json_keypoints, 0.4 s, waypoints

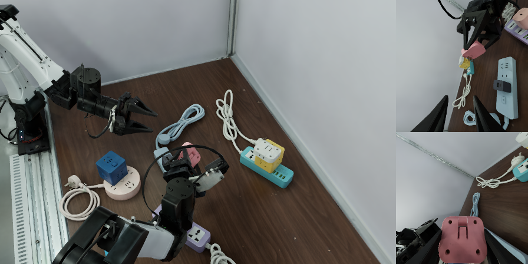R 381 7 147, 43 90 -5, 39 -24 -89, 64. L 321 137 178, 81 -55 -21, -40 -25 -88, 44. Camera 185 -572 896, 24 64 -73, 94 -35 0
{"right": {"points": [329.4, -100.6, 152.7, 364.7, 17.3, 184.6, 397.9, -2.6, 109.5]}, "left": {"points": [223.6, 202.7, 203.1, 308.2, 128.8, 150.0, 333.7, 145.2, 206.9]}}

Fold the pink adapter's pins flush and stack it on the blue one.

{"right": {"points": [291.6, -97.0, 194.2, 363.7, -1.1, 216.5, 369.0, -5.0, 173.6]}, "left": {"points": [236.5, 180.1, 204.5, 318.5, 94.6, 169.3, 325.7, 97.9, 228.4]}}
